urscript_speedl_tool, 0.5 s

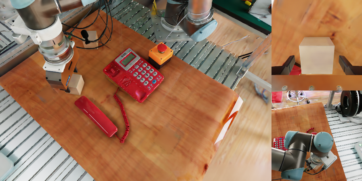R -227 594 375, 0 100 0, 16 0 99, 83. Camera 653, 3 87 49, 100 -3 0

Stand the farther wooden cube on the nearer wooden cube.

speedl(in_tool([-0.001, 0.002, 0.008, 0.01, 0.00, 0.00]), a=5)
rq_move(60)
